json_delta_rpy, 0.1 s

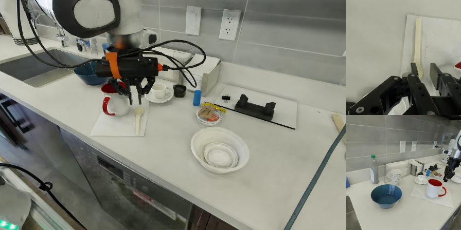R 405 -93 104, 8 7 -99, -60 80 1, 25. Camera 70 -431 411, 67 40 -62, 51 -86 1

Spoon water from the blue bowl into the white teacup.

{"arm": {"position": {"x": 1.4, "y": -1.6, "z": 9.3}}}
